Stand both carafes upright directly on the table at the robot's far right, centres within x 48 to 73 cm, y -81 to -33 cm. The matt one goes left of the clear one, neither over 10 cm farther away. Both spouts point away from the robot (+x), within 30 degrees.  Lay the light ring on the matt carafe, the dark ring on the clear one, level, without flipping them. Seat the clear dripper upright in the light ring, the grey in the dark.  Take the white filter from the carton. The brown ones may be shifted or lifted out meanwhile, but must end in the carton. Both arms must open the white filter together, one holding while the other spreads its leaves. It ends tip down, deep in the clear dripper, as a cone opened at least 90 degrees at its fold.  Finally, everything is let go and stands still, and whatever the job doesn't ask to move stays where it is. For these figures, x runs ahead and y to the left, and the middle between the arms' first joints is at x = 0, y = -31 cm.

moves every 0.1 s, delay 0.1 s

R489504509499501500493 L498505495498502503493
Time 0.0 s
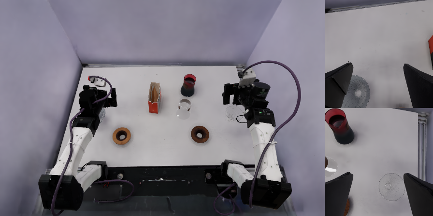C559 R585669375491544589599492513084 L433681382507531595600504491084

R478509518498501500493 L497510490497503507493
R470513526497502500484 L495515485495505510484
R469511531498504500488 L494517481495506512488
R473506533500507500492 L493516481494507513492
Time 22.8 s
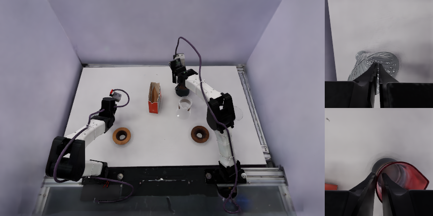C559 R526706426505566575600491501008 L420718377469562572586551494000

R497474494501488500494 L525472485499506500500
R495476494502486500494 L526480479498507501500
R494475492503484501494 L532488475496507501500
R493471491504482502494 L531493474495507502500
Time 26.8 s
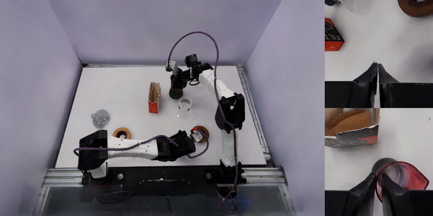C559 R516701408431569524528495596008 L520711335533561572555549433000

R492494497502495504494 L495506495501501504500
R492493497502495505494 L494506496501501504500
R492493497502495505494 L494506496501501504500
R493494497502496504494 L494506497501501504500
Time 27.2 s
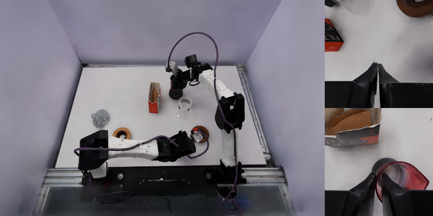C559 R515701408430568522526495596008 L521711335534561571555549432000

R495495498502497503494 L493506498501500504500
R497496498 L493505500501500503500
R498495499 L494504501
R499494499 L496502501
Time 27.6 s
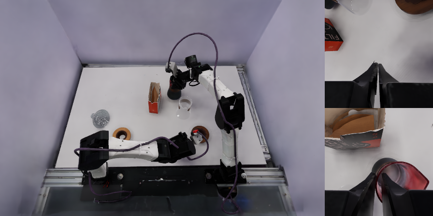C559 R514701408428566521524495597008 L519713334533562572553551432000

R500495499
R500495499 L500498501
R500496499 L500498500
R501495499 L500498500
R501495500
R501495500
R501495500
R501495500
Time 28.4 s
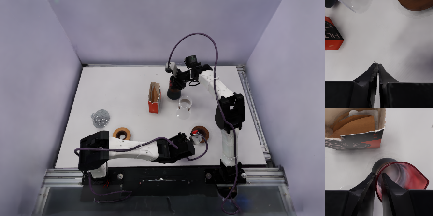C559 R514701407428566521523495597008 L519713334532562572553551432000

R501496500
hold
hold
hold
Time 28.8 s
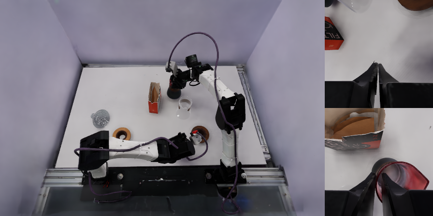C559 R514700407427565522523494597008 L519713334532562572553551432000

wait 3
R500508500 L487497505500498501514
R500514501 L474496509500497502506
R499518501 L461495513500496503507
R499518502 L454494516500495504500
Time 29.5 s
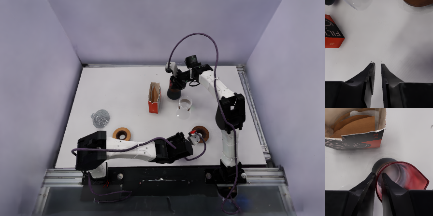C559 R514703407428566521523495597008 L514713335531562572554552433004

R498516504 L452495517500495505500
R499512505 L467499511499497505500
R499508505 L467501510499498506505
R499505504 L465502510498498507505
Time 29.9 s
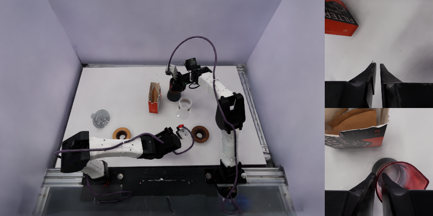C559 R514705407428566521523495597008 L502709339527561575557553437007

R499505503 L455503513498497508500
R499506503 L466501510497498506500
R500506503500501500520 L468501508497499505500
R500505502500501500520 L467503508496499506500
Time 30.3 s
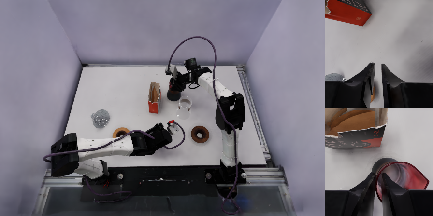C559 R514705407427565522523494597009 L491708344521561577558555440010

R500505501500501500518 L458505510496499507500
R501507498 L468504507496499506500
R502507497497501499500 L469503506496500506508
R502504498 L468504507495500506509
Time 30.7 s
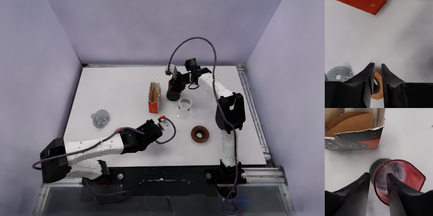C559 R514706408427564523523492597026 L479706347516561578559557443013

R501503498 L459506509494499507506
R501503498 L468505507495500506500
R503497498 L470505506495501506500
R506491498 L470506506494502506500
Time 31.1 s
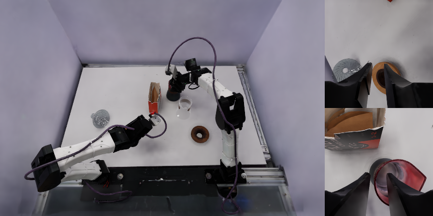C559 R514706408427564523524492597026 L468705351510562578560559446019

R508484498 L461506509494501507500
R506483501 L470505506494501505500
R507477502 L473504506494502505508
R508475502 L473506506494503505508
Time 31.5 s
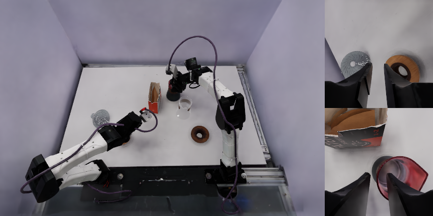C559 R515704407428566521524495597026 L456704354504563578561560448021

R509471501 L465506509493502506506
R507475501 L472506506494502504500
R510475498502498501505 L476504507494503504500
R513475495502497501505 L475505508494504504500
